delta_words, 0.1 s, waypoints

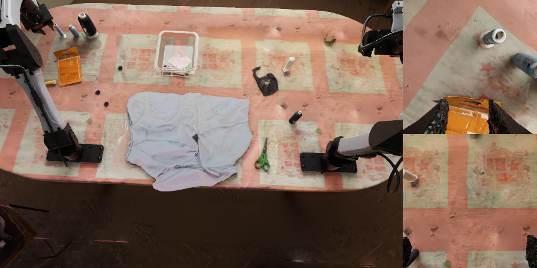R 528 656 521, 3 88 47, 100 -1 -5, 94. L -606 848 762, -6 98 19, 85 -5 52, 35. Camera 962, 0 94 35, 100 0 0

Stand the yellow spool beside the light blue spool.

R right 0 L left 8 down 5 near 39 tipnear 9 ccw 18 tipright 5 open 1
